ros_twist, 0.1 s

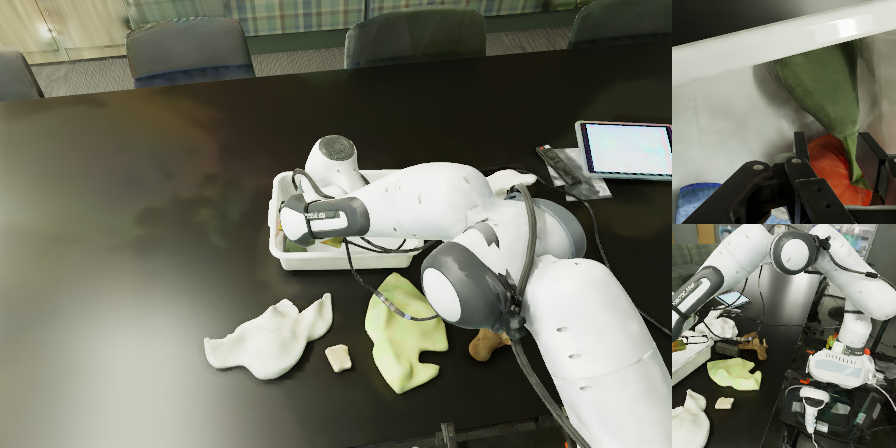R 703 371 86, 18 23 -96, 27 92 27, 39. Camera -43 373 1073, 61 -7 -79, -11 -99 0

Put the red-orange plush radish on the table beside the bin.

twist: {linear: {x: 0.012, y: 0.014, z: -0.048}, angular: {x: 0.02, y: 0.05, z: 0.02}}
gripper: {position: 0.040}
